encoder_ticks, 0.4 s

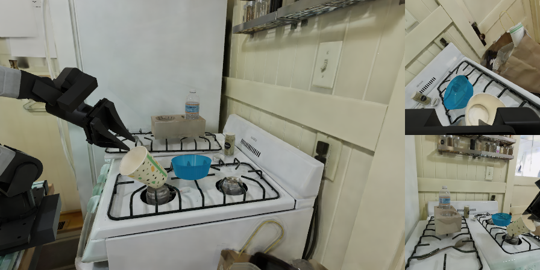R joints 33 42 26 -27 59 73, 246 10 163, 78 -52 -35, -62 -57 -54, 26. Camera 175 -539 367, 44 84 -31, 89 -45 4
2418,2526,2346,1746,2720,2881,26

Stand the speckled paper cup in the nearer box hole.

2366,2576,2316,1915,2678,2794,27
